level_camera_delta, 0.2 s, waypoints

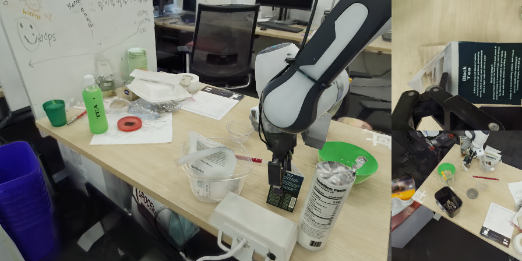R 238 471 499, 23 97 -12, -49 1 -87, 90. Camera 522, 1 53 85, 100 -2 0

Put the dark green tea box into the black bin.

R500501500500500501501
